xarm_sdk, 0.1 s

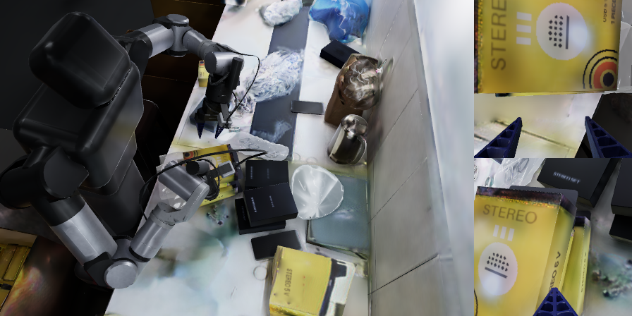R 296 41 191, 11 58 -81, 59 -69 -42, 0. L 237 210 204, -14 -47 -87, -82 -44 36, 61. Camera 491 -474 1159, -11 54 -84, 98 21 0
right.set_servo_cartesian([296.5, 40.7, 190.6, -152.8, -24.6, 28.3])
right.set_gripper_position(0)
left.set_servo_cartesian([237.0, 209.8, 204.0, 157.4, -18.7, -54.1])
left.set_gripper_position(497)

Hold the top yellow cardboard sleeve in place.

left.set_servo_cartesian([234.2, 205.8, 203.2, 156.7, -17.8, -55.4])
left.set_gripper_position(491)
